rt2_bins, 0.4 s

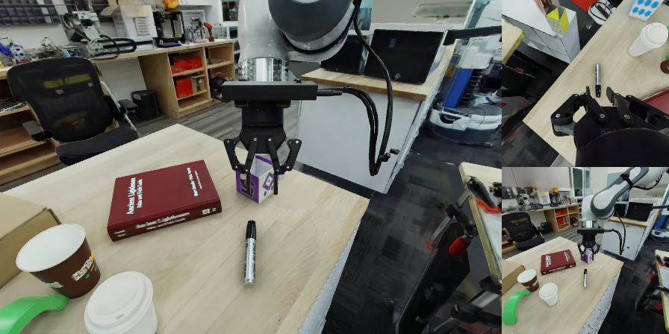R 566 229 134, -20 40 -89, 89 45 0, 44. Camera 420 530 408, 41 -72 -56, -88 -48 -2

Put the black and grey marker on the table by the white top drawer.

0 128 128 128 128 128 128 126
